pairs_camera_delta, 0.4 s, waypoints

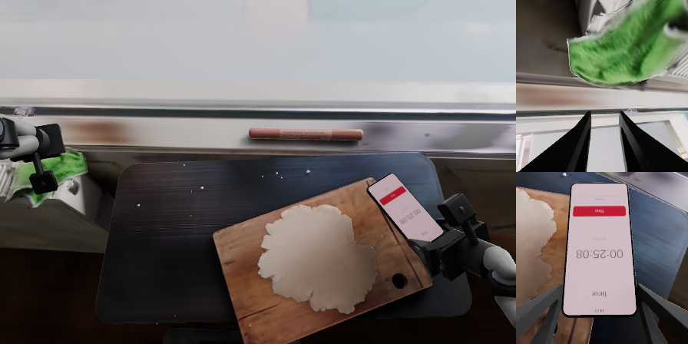R 333 122 662, -31 -18 93, 86 -47 20, 75. L -496 -55 793, -29 9 95, -93 22 -30, 28. Camera 750, -5 -45 -89

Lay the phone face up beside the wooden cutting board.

R: position x=+73 y=+28 z=+30 rotation rx=+0.1 ry=+8.1 rz=+14.5 grip=-41 | L: position x=+6 y=+19 z=+38 rotation rx=-0.4 ry=+0.5 rz=-0.9 grip=-1
